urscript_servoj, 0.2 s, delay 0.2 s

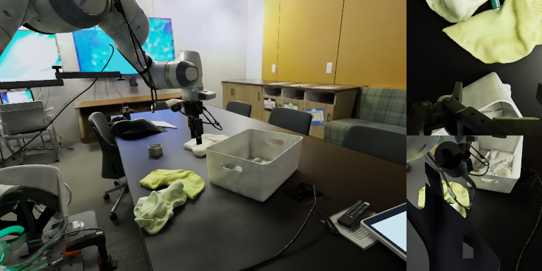R joints 32 38 1 -87 -4 126 43, 597 383 209, 0 -2 -100, 14 99 -2, 88. Camera 269 -441 505, 38 88 -29, 91 -41 -5
servoj([0.5596, 0.6665, 0.0230, -1.5179, -0.0654, 2.1939, 0.7507])
rq_move(2)

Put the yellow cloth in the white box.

servoj([0.6482, 0.6930, 0.0000, -1.5690, -0.0515, 2.2836, 0.9968])
